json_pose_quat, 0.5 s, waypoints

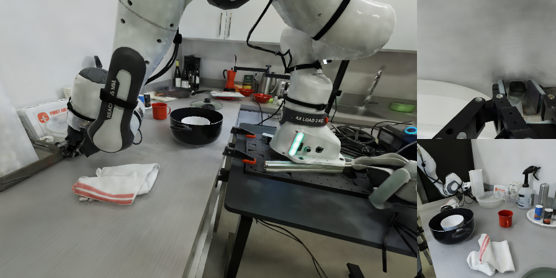R 723 179 16, 56 -10 -82, 17 98 0, 32. Camera 176 567 355, 18 -88 -45, -97 -23 7
{"arm": {"position": [0.723, 0.179, 0.016], "rotation": [0.297, 0.084, 0.951, -0.025], "gripper": 0.032}}

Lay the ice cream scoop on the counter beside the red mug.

{"arm": {"position": [0.723, 0.180, 0.015], "rotation": [0.295, 0.077, 0.952, -0.024], "gripper": 0.000}}
